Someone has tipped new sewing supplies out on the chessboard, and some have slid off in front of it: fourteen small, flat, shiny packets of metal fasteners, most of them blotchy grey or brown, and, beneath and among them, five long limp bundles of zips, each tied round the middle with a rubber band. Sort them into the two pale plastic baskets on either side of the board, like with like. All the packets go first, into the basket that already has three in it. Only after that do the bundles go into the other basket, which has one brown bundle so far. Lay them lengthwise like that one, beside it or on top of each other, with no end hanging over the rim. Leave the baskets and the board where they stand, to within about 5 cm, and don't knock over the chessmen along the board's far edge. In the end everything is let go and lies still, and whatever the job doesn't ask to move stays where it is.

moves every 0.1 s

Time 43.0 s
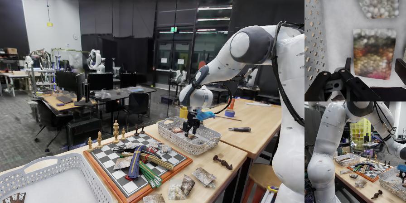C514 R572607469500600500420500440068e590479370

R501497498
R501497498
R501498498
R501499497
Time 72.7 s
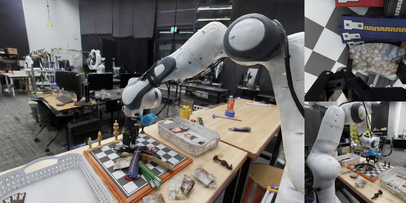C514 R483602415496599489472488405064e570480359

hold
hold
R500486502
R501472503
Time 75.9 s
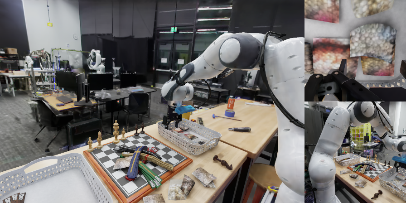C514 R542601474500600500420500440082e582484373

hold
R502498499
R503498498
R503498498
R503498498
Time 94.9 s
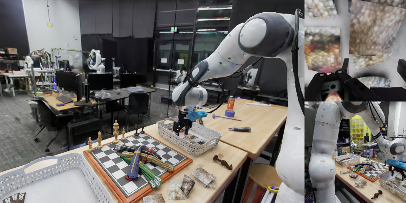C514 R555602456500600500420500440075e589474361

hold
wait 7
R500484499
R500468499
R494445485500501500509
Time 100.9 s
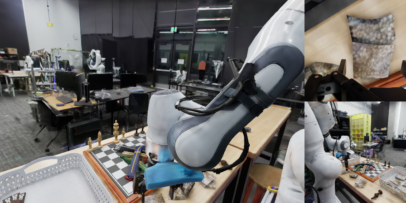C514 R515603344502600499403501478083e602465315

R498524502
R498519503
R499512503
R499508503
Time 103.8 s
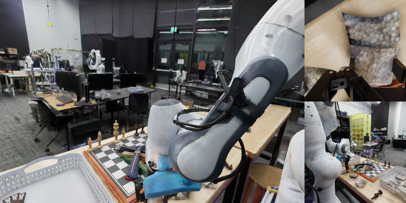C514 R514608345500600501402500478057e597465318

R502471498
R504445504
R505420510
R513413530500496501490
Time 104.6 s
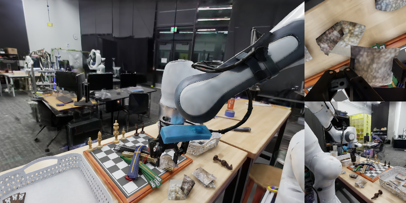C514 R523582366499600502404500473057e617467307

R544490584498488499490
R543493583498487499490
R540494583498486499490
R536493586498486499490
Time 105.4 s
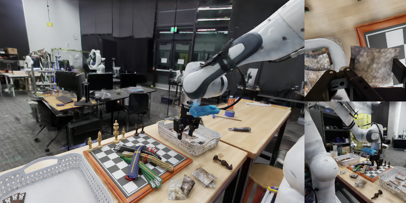C514 R550581414499600501412500452057e609465323

R536496598499487499490
R537496599500488499490
R538496599500489499490
R538500599499491499490
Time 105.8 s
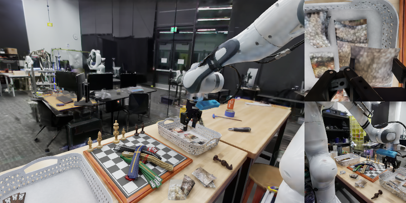C514 R561581440500600502417501444057e602466338

R538504598499493499490
R532522585498495500490
R526538573497496500490
R515548551497497500490
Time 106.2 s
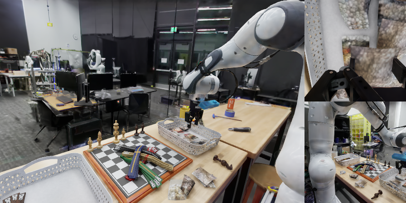C514 R572589461501600501419501442057e595471355

R507551537
R501541525
R499529519501498502490
R498511516501498503518
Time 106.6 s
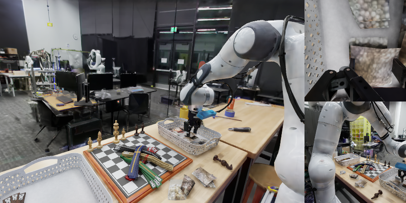C514 R573604465503600499419501441057e590477366

R497498514501498503518
R498495513501498503518
R499495512501498503517
R499494512501498503510
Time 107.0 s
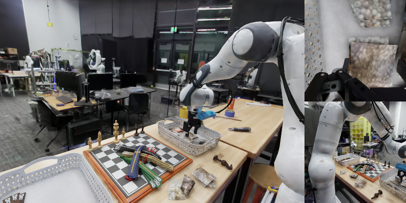C514 R573605466502600499419501441074e589477367

R499494512501498502500
R499494511
R499496507
R499498502
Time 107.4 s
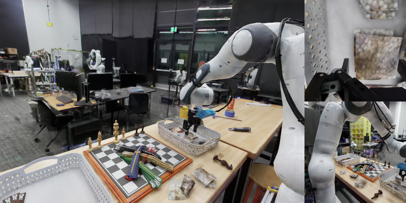C514 R573603469500600501420501440075e590478368

hold
R500500497
R500500497
R500499497
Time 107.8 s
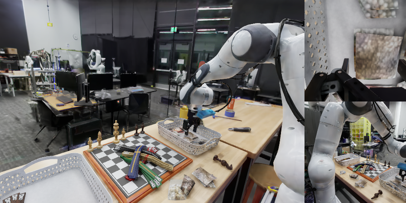C514 R572604469500600500420500440075e590478368

R500499498
hold
hold
hold
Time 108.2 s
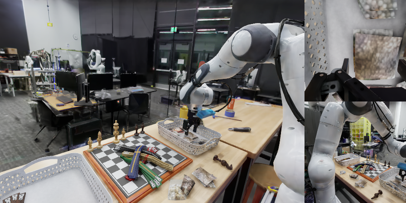C514 R572604469500600500420500440075e590478368

R500485499
R500470500
R496447489501501500508
R493429477501501500508
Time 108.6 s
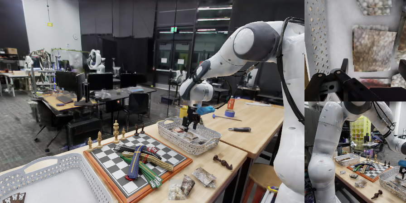C514 R571597469499600499420499439081e591476365

R485434451501502500506
R476447429501503499500
R470470410501505499500
R468488399501505498500
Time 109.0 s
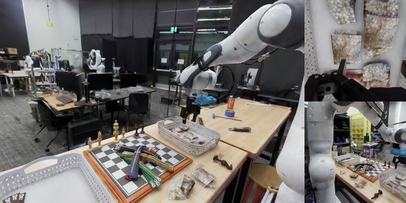C514 R563581454499600498419498441083e596469350

R470498396502506499500
R472501398503506499500
R473500401504507500500
R473500404505507500500
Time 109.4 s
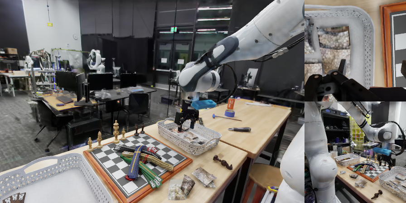C514 R552581425501600496416498445083e603465332

R472500406505508500500
R472500407506508500500
R472501408505508501500
R472501409505508502500
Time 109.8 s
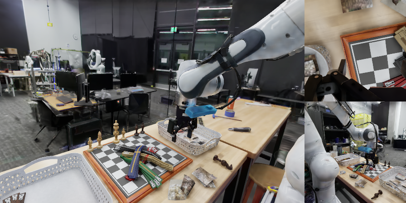C514 R541580398502600497413501450083e611465318

R472501409504508503500
R473501410504509503500
R473501410503509502500
R474501411503508502500
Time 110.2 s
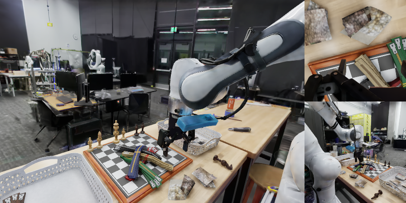C514 R530580371501600498410500456083e618468307

R475502412502508501500
R475504414502508501500
R477512421502507501500
R479519428501506501500
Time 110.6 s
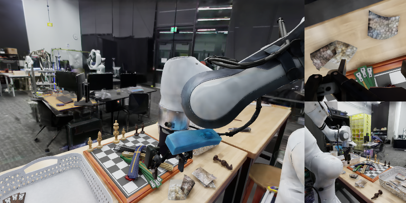C514 R521582344501600499408501460083e622469303

R484525448501505501500
R487530466501504502500
R492526484501504502500
R496519493500503502500
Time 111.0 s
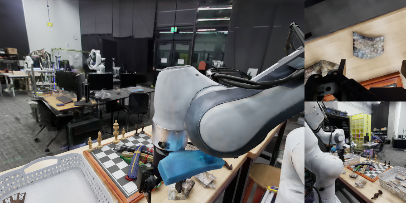C514 R518587333502600500408502462083e620469304

R498512498500503502500
R499507499500503502500
R499505500501503502500
R499505500501502502500
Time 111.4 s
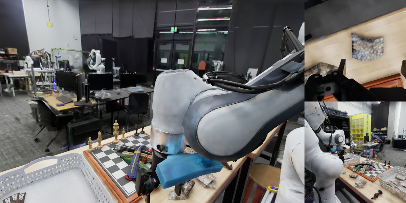C514 R517589333502600500407501463083e619468305

R500505500
R501504499
R501502500
hold
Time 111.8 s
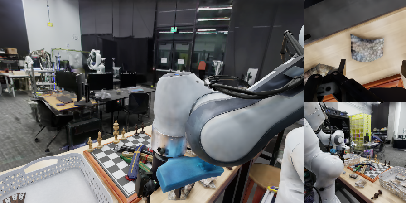C514 R517590332500600501407501464083e619468305

hold
hold
hold
hold
hold
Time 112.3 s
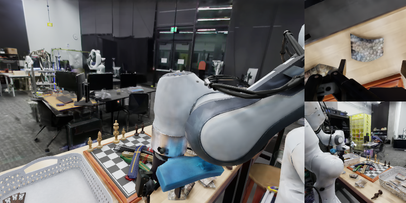C514 R517590333500600500407500464083e619468305

hold
R500511502500498500500
R500523503500496500500
R500534503500495500500
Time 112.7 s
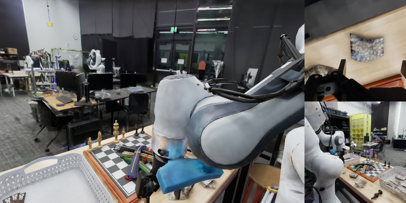C514 R517592333499600500407499463083e617468306

R500540502500494499500
R500540501500495499500
R499537500500496499500
R498531500500497499500
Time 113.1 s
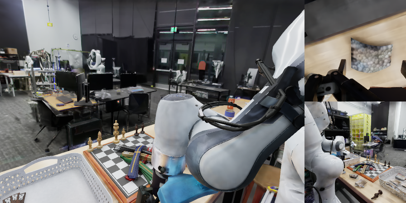C514 R518603333499600500408499460083e609466311

R498526502
R498520503
R498516503
R498510503
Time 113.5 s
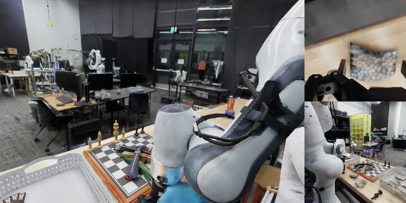C514 R517609333500600500409500459083e602465315

R498506503
R498502503
R498501503
R498500503501500500460
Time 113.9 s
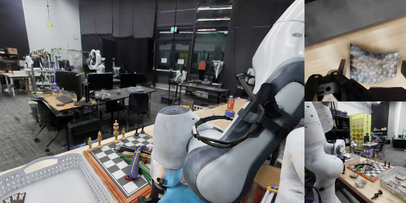C514 R517610333500600500409500458082e601465316

R498500503501500500460
R498500503501500500460
R499500502500500500460
R499500501500500500460
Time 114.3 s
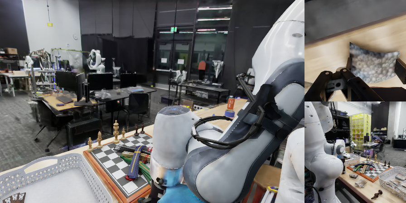C514 R517610334500600500409500459065e600465315

R500500500500500500460
R500500500500500500460
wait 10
R500485500
R500469500
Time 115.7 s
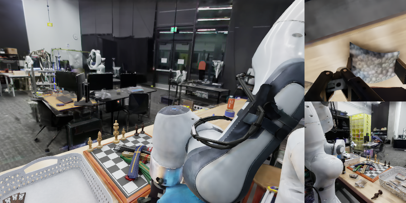C514 R517609334500600501409500459064e602465314

R503441505
R507417509
R518413528499497501490
R530420544499494502490
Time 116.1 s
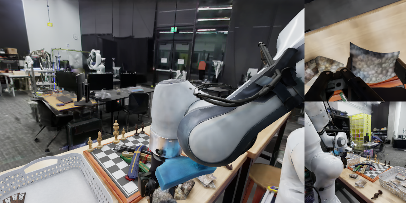C514 R518591341501600501409502459064e614467308

R543446560499493502490
R550469572499492501490
R553487578499491500490
R554497579498491499490
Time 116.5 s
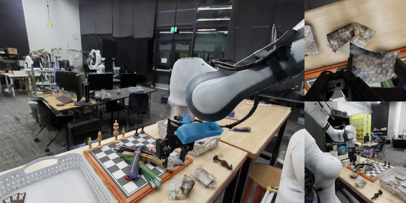C514 R530581364499600503411501454064e624470303

R552499578497491499490
R549500577497490499490
R546500578497490500490
R541499581498490500490
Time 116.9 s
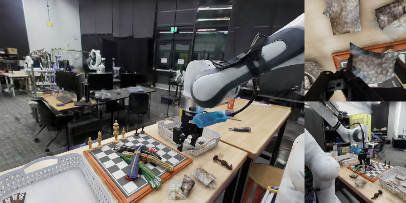C514 R546580389500600502414501448064e620468306

R539500585498491501490
R538501587498491500490
R538503589498492500490
R538505590498493500490
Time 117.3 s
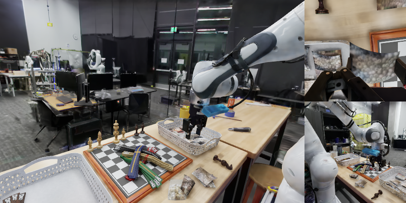C514 R559580414499600502418501443064e613465318

R535518585498495499490
R532532580498496499490
R521546558498496499490
R510556538498497499490
